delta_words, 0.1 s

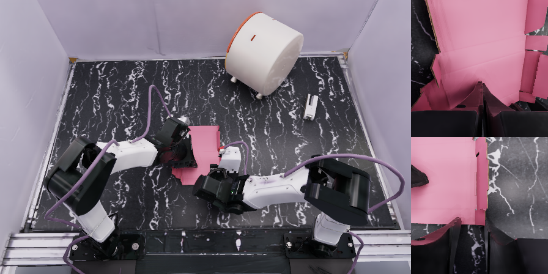R 43 920 383, -6 63 78, 100 9 1, 34. L -41 928 449, 44 81 38, 89 -45 -7, 0. Camera 946, 0 86 51, 100 0 0

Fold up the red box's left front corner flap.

R right 2 up 6 tipaway 0 close 24 L left 5 down 7 near 5 tipnear 1 tipleft 2
